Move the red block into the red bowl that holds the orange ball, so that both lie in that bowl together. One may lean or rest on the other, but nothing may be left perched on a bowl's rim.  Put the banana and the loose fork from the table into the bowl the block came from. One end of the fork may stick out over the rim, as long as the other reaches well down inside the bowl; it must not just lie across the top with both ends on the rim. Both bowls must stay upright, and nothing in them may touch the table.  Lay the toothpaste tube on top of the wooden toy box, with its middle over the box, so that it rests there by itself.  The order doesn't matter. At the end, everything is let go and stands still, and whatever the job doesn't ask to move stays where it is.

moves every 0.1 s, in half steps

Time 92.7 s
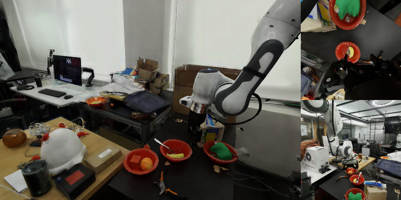C522 R549612403494599510498510400088e619465355

R551424450
R533450465
R518472478
R505486486
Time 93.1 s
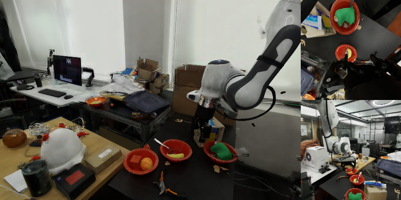C522 R554605399495599510497510401088e624457350

R500492492
R500494497
R500494500
R499494501
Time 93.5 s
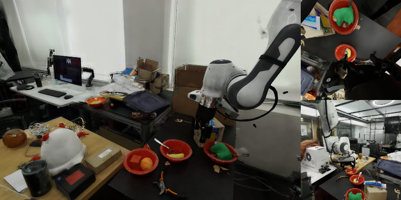C522 R554604397493599509496509400088e625456350

R499496501
hold
hold
hold
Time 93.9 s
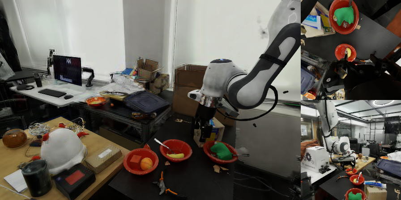C522 R554604397493599509497509400088e625456350

hold
hold
hold
hold
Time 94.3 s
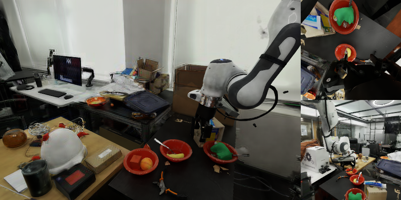C522 R554604397493599509497509400088e625456350

hold
hold
hold
hold
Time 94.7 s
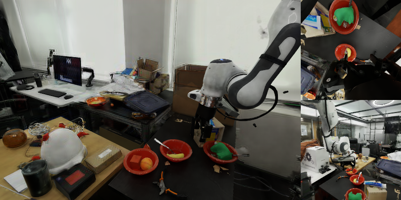C522 R554604397493599509497509400088e625456350

hold
hold
hold
hold
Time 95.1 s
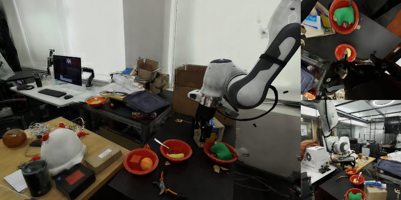C522 R554604397493599509497509400088e625456350

done
